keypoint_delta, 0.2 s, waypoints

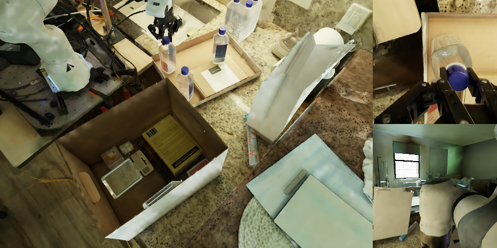R -85 706 747, 0 100 -1, 87 1 50, 30. Camera 883, 0 89 46, 100 1 0

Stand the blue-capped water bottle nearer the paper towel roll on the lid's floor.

R505501502513501511487500496
